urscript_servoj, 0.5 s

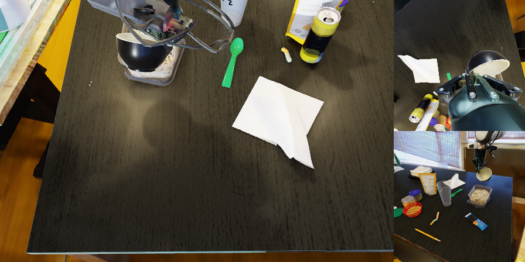R joints -11 6 -3 -132 -3 140 -86, 514 -135 179, 4 -5 -100, -96 26 -5, 7. Camera 682 -561 696, -11 44 -89, 97 23 0
servoj([-0.1955, 0.0986, -0.0506, -2.3079, -0.0480, 2.4513, -1.5045])
rq_move(235)

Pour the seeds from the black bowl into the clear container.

servoj([-0.4295, 0.2938, -0.0818, -2.0884, 0.5355, 2.3616, -1.5700])
rq_move(255)
